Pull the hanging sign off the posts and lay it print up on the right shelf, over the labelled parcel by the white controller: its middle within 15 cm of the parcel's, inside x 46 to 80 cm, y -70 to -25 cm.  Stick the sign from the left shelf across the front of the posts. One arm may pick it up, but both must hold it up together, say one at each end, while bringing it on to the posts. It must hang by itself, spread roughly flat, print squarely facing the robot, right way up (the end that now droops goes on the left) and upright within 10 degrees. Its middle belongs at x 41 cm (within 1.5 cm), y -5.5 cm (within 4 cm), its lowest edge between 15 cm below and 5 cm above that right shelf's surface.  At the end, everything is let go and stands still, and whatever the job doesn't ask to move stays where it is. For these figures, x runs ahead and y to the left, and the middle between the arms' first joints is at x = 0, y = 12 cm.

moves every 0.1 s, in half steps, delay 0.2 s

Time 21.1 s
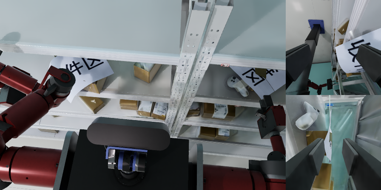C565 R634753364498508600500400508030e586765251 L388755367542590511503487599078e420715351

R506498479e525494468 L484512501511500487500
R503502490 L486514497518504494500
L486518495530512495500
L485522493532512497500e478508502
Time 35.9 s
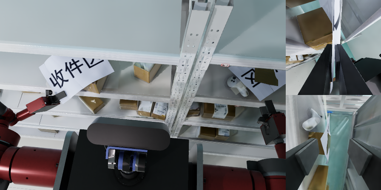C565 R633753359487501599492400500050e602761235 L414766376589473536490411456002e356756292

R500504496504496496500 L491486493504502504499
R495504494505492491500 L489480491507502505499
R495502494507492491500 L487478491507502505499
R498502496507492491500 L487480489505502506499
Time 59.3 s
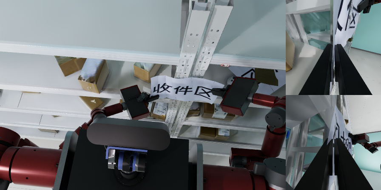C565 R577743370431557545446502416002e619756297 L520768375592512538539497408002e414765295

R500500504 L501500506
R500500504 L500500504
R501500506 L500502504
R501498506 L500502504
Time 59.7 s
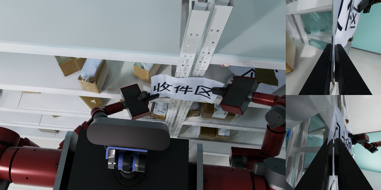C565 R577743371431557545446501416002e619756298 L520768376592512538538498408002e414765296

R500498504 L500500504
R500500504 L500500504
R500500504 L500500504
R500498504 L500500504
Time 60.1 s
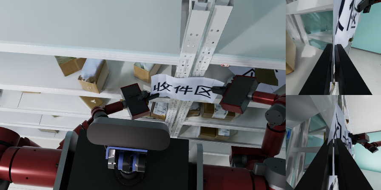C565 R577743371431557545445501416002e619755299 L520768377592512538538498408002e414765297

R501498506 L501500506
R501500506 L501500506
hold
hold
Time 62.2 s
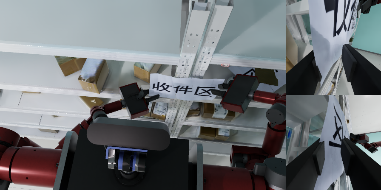C565 R579742371432557545446502416025e621755299 L518768377592511538539497408027e412765297

R522500482 L477502488
R523502484 L475502486
R523502484 L475502486
R519500484 L479502488
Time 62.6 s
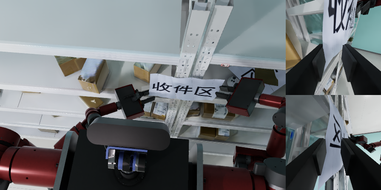C565 R584742368432557545446502416025e623755296 L513768375592511538539497408027e408766294

R516500482 L483502486
R514500481 L484502481
R512500483 L484502483
R511500485 L487502485
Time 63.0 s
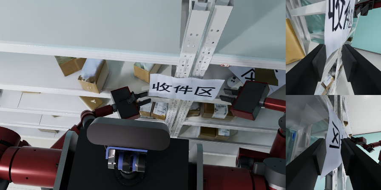C565 R587742364432557545446502416025e625756293 L509768372592511538539497408027e404767290

R511502485 L489502485
R509502487 L489502487
R509500487 L489502489
R507500489 L491502491
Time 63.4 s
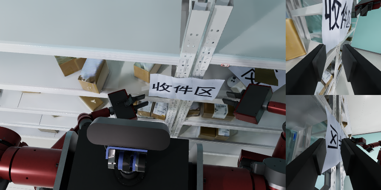C565 R589743361432557545446502416025e627756291 L506768369592511538539497408027e402768287

R507500491 L493500491
R507500491 L493500493e484502499
R505500491 L493502495e482502502
R503500494 L495502492
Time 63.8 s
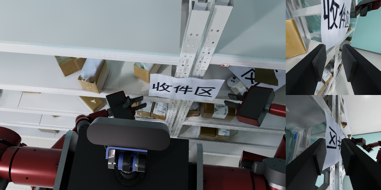C565 R591742359432557545446502416025e628756289 L504768367592511538539497408027e400768285

R503500494 L495500492
R503500494 L495500494
R503500494 L495502494
R503500494 L497502494
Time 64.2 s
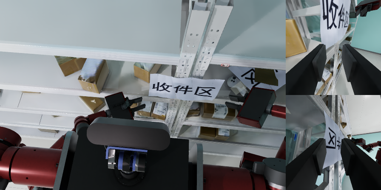C565 R591742357432557545446502416025e628756288 L503768366592511538539497408027e398768285

R504500496 L498500496
R504500496e511498487 L496500496e486500503
R504500496e511498487 L496500496e484500505
R504504496 L498502496
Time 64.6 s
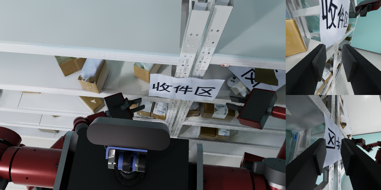C565 R592742356432557546446502416025e629756287 L502768365592511538539497408027e397768284

R502502496 L498500496
R502500496 L498500496
R504500496 L498502496
R504500496 L496500496
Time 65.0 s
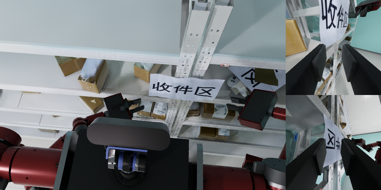C565 R592743355432557545446502416025e630756285 L502768364592511538539497408027e395768284

R504500496 L496500496
R502500496 L498502496
R502500496 L498500496
Re507498491 Le490500505
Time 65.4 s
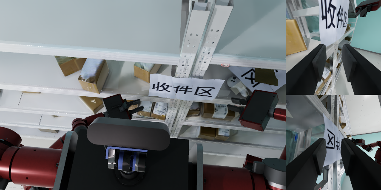C565 R593743354432557545446502416025e631756285 L501768364592511538539497408027e394768284

Re507498491 Le491500507
hold
hold
hold
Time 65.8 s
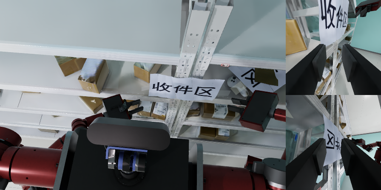C565 R593742354432557545446502416025e631756284 L501768363592511538539497408027e393768284

hold
hold
hold
hold
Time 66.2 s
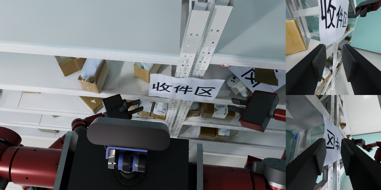C565 R593743354432557545446502416025e631756284 L501768363592511538539497408027e393768284

hold
hold
hold
hold
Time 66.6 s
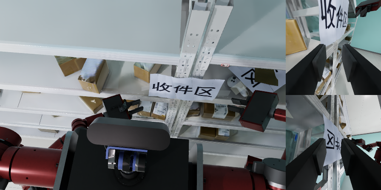C565 R593743354432557545446502416025e631756284 L501768363592511538539497408027e393768284

hold
hold
hold
hold
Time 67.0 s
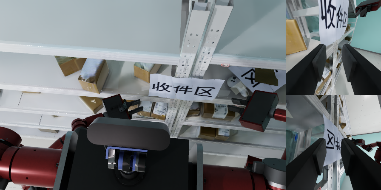C565 R593743354432557545446502416025e631756284 L501768363592511538539497408027e393768284

done
